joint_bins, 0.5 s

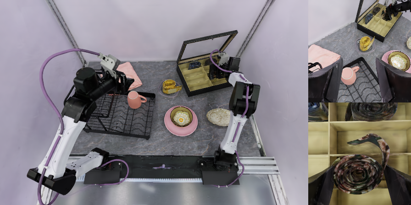R joints -13 131 96 -5 -21 -17, 584 -376 59, 77 21 -60, 26 -97 -1, 84. L joints -21 59 76 -28 16 3, 288 146 404, 78 -60 -19, -61 -79 0, 57. Camera -161 11 969, 50 2 -87, 1 -100 -2

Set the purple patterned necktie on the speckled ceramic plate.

127 128 127 129 127 128 175 128 128 128 128 128 128 172
